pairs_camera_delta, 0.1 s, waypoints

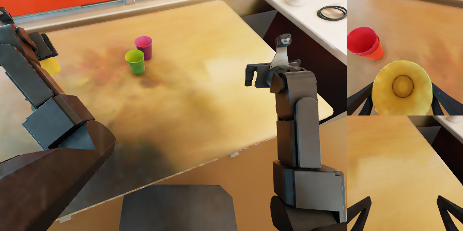R 299 -153 515, 9 -47 88, 99 -5 -13, 99. L -453 -205 520, -37 -17 92, 85 -46 26, 76. Base. Camera 508, 0 -49 -87

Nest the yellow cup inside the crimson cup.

R: position x=+0 y=+1 z=+1 rotation rx=-0.7 ry=-0.3 rz=+0.3 | L: position x=-48 y=-34 z=-36 rotation rx=+0.8 ry=-4.0 rz=-6.5 grip=-6 | base forward=+0 left=+0 turn_left=+0.0
